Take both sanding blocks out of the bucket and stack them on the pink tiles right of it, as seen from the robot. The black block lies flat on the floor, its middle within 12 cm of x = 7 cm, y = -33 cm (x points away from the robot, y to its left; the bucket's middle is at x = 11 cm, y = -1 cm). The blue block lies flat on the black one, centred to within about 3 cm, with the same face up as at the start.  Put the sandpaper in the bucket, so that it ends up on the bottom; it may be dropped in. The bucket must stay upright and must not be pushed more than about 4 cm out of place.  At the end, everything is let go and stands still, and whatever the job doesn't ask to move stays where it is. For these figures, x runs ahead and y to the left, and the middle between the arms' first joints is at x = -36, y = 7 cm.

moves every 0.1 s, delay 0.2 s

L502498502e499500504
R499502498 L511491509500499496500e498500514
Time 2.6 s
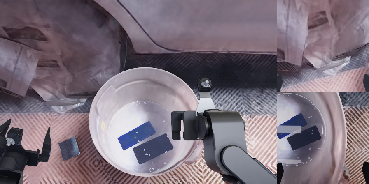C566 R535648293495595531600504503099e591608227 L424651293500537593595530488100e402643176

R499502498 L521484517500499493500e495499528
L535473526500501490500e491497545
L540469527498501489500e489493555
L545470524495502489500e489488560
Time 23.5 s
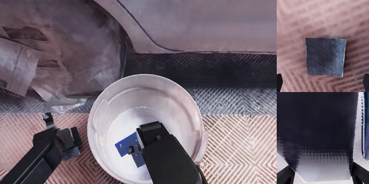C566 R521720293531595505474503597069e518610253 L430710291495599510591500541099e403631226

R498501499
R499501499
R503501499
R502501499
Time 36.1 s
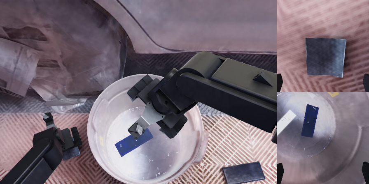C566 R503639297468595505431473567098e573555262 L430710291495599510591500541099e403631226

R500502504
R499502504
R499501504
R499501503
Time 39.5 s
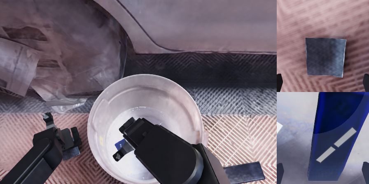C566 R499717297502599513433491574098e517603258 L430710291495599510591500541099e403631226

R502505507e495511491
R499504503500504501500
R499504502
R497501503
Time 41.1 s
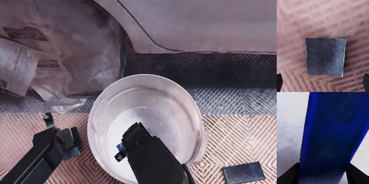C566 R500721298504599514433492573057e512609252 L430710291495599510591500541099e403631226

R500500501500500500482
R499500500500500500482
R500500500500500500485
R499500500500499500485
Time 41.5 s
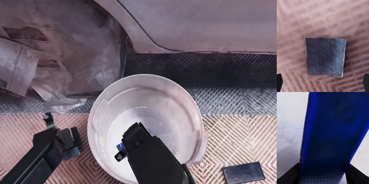C566 R500721298503599514433492573055e512609252 L430710291495599510591500541099e403631226

R500500500500500500485
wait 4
R500497500
R500494501
R496489500
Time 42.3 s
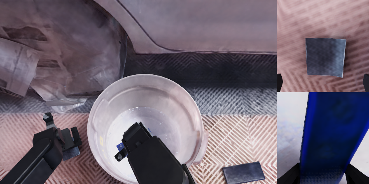C566 R500721298504599515432492573054e513609252 L430710291495599510591500541099e403631226

R500485503
R503470505
R505460504e558475522
R508447499500498503490e570469520
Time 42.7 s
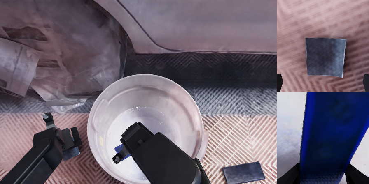C566 R499718296505599514432493573054e520606256 L430710291495599510591500541099e403631226

R507441495500499504490
R507432494500497504490
R507427496500498505490
R505425497501498504490
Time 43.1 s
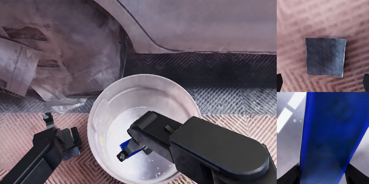C566 R506696295506599513433494574054e545593262 L430710291495599510591500541099e403631226

R504425498501498503490
R498425498502498503490
R497424499503499503490
R500427499502499502490
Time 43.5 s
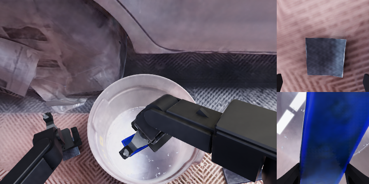C566 R508668292504599512433494574054e562578264 L430710291495599510591500541099e403631226

R505431499
R519445499503500501490
R531457495503502502490
R551476488501505501490
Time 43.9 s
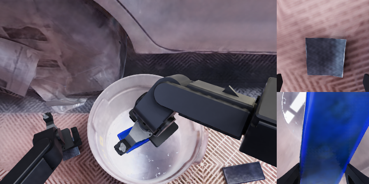C566 R508643291502599513433492574054e572565262 L430710291495599510591500541099e403631226

R561487485501506501490
R567493484500507501490
R568495483500507501490e552490457
R566497482500507501490
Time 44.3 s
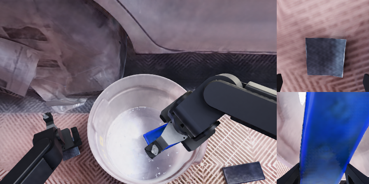C566 R531637286502599512440492579054e589558251 L430710291495599510591500541099e403631226

R567498480500507501490
R568498481500508501490
R567497481500509501490
R566502480500508501490
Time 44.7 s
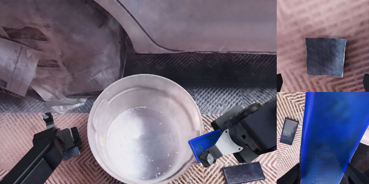C566 R555637281502599512447491584054e604556235 L430710291495599510591500541099e403631226

R566504481500508501490
R560515481499508501490e517493464
R555526484500507500490e511497475
R545546485498506498490
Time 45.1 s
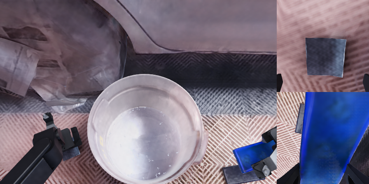C566 R583640273501599513456489589054e616555217 L430710291495599510591500541099e403631226

R537557488499506497490
R525568488497504496490
R515570492498502497490
R506570499
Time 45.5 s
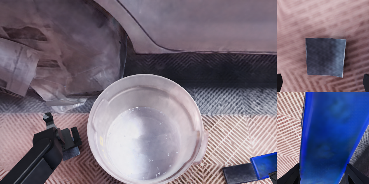C566 R597661269504599513461490592054e616561216 L430710291495599510591500541099e403631226

R508569497498501497490
R513566496498502495490
R512562498499502496490
R510554499
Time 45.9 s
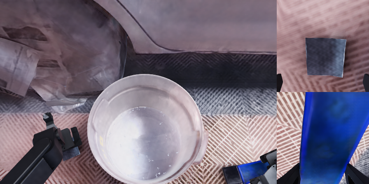C566 R597688269505599513460490591054e609575225 L430710291495599510591500541099e403631226

R511549499
R510535500
R510525501
R509511502
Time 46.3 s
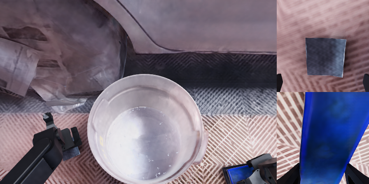C566 R597707268506599512461491591053e601588231 L430710291495599510591500541099e403631226

R508504501
R505500501
R504500501
R504500501
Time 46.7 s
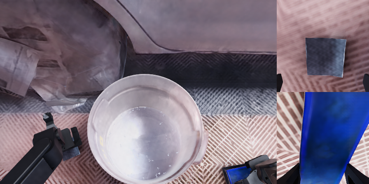C566 R599710268507599512461491592053e599592232 L430710291495599510591500541099e403631226

R503500501
hold
hold
hold
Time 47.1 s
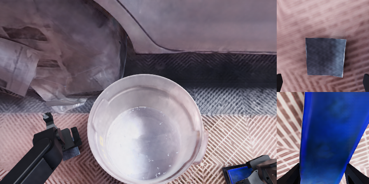C566 R600710268508599512461492592053e599592232 L430710291495599510591500541099e403631226

hold
R499506501
R498512500
R499517497
R501517495
R504513497
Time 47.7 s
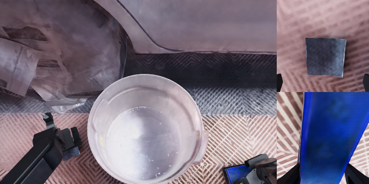C566 R599714269507599513461491592053e596595233 L430710291495599510591500541099e403631226

R505510499
R503508499
R502506497
R502504497
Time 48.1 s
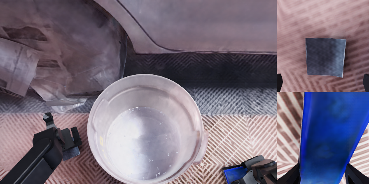C566 R599718269508599513461491592053e593599234 L430710291495599510591500541099e403631226

R502503497
R501502498500500500540
R500502497500499500540
R500501497499500500533
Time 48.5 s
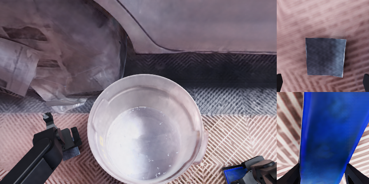C566 R600719269508599513461491592062e592600234 L430710291495599510591500541099e403631226

R500501496499500500513
R500501498
R500501498
hold
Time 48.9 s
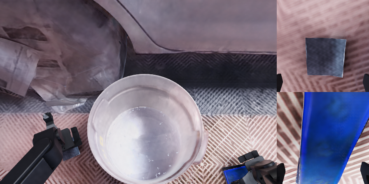C566 R600719269508599513461491591094e592600234 L430710291495599510591500541099e403631226

hold
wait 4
R501497501 L501511501
R502494502 L503523501500501500500
R503487504 L504530499
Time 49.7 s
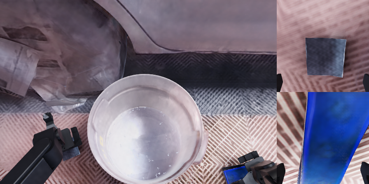C566 R600719269508599513461491591094e592600234 L430711291495599511592500540099e403631226

R500484504 L501529498497499500500
R501472503 L497519502
R502463502 L495510504
R500454498 L496506504
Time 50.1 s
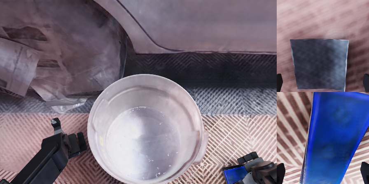C566 R599715268509599511460493591094e596596232 L432723289496599509593501538099e409632228

R499450497 L499504504
R499453498502500503500 L500503503
R500500500500500500500 L500500500500500500500
R500500500 L500500500500500500500
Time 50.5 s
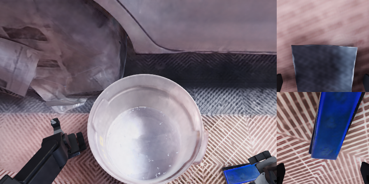C566 R602699265509599511460493592094e604585229 L431724291496599510592500538099e411631230

R498498500 L502499504
R497492502
R504493502
R504494503
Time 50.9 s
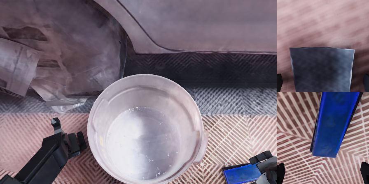C566 R601700265509599510460495591094e605584228 L431724291496599510592500538099e411631230

R503494503
R502494503
R502495502
R500498501
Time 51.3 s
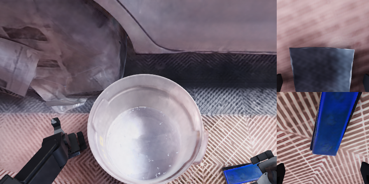C566 R602699265509599510460494592094e605583228 L431724291496599510592500538099e411631230

hold
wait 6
L500489500
L500477500
L500464504
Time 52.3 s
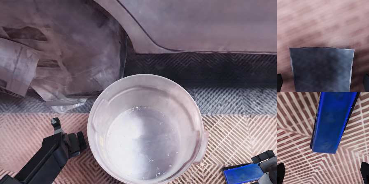C566 R602699265509599510460494592094e606582228 L432724290496600508592500539099e410631229

L498457506503502500500
L502464506503503500500
L506474505503503500500
L505488502
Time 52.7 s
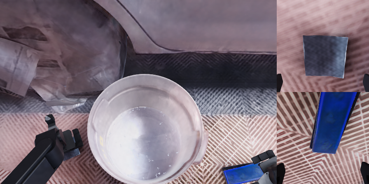C566 R602699265509599510460494592095e606582228 L430712290496600508591500540099e404631226

L501495501
L497500499
L497500499
L498500499
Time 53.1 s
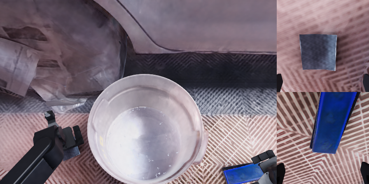C566 R602699265509599510460494592095e606582228 L432707291497599510592498539099e402630226

L498500499
L498500499
hold
hold
hold
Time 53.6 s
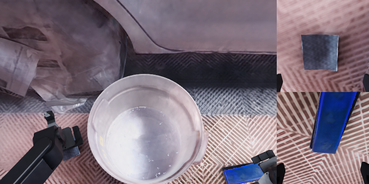C566 R602699265509599510460494592095e606582228 L432707291497599510592499539099e402630226

hold
L499509500
L498518500
L496528498
L500532496497498499500
L503529498497497499500
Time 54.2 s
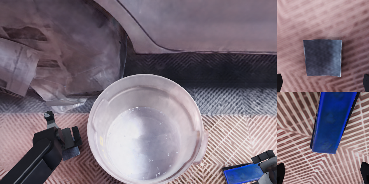C566 R602699265509599510460494592095e606582228 L430710292495599513593500536099e402630226

L501525499498497499500
L500516503499497499500
L500510505
L503506505
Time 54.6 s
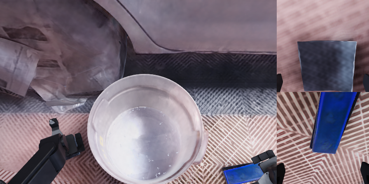C566 R602699265509599510460494592095e606582228 L429723289495599510593501537099e408632227

L506504504
L506503503
L500500500500500500500
L500500500500500500500
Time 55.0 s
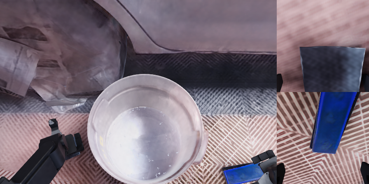C566 R602699265509599510460494592095e606582228 L429724290495599511593501537099e409631228

L503499504
L503500502
L502500501
L502500501
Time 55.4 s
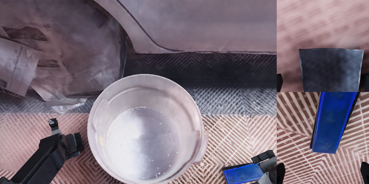C566 R602699265509599510460494592095e606582228 L429724290495599510593501537099e409631228

L502500501
L502500501
L502500500
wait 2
L501488500
L500477500
L500464505
L498458505
L502464506503503500500
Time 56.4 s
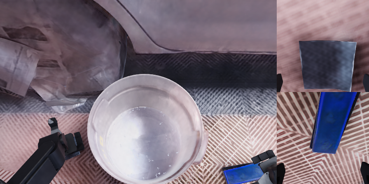C566 R602699265509599510460494592095e606582228 L429717289495600508592501539099e406631226

L505475504503503499500
L504489500
L500496500
L498501497
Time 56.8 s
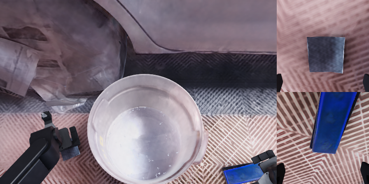C566 R602699265509599510460494592095e606582228 L430706291497599511593499538099e400630225

L498501497
L498501498
L498500499
L498500499
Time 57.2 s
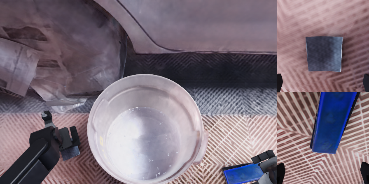C566 R602699265509599510460494592095e606582228 L430707291496599511593499537099e400630225

hold
hold
hold
hold
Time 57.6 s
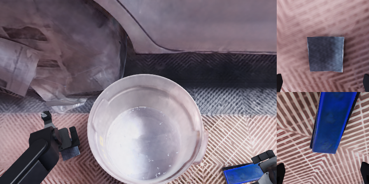C566 R602699265509599510460494592095e606582228 L429707291496599511593500537099e400630225

hold
L501509500
L503518501499499500500
L503528498497496499500
L508531500497496498500
L507528500498496498500
L502523503498496499500
